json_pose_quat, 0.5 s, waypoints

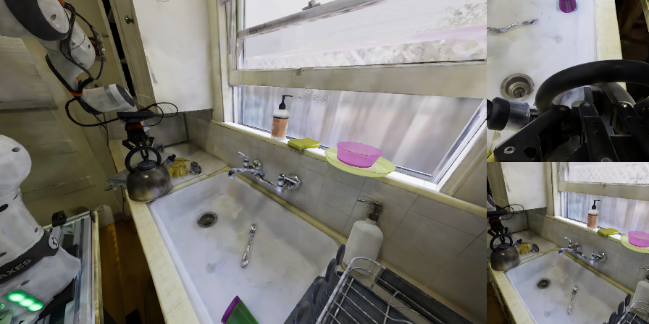R 314 322 194, 0 -76 -65, -99 -7 9, 16. Camera 238 -462 500, 58 67 -46, 76 -65 1
{"arm": {"position": [0.314, 0.322, 0.194], "rotation": [0.316, 0.678, -0.603, 0.277], "gripper": 0.016}}

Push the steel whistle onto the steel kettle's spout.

{"arm": {"position": [0.310, 0.321, 0.166], "rotation": [0.353, 0.659, -0.574, 0.334], "gripper": 0.001}}
